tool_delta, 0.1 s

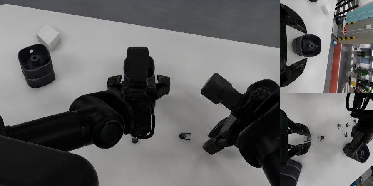R 172 926 489, -35 91 22, 54 0 84, 26. L -1 901 674, 1 57 82, 100 -2 0, 95. Camera 951, 0 83 56, 100 0 0

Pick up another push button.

R497500507500499500501 L499500500500500500500
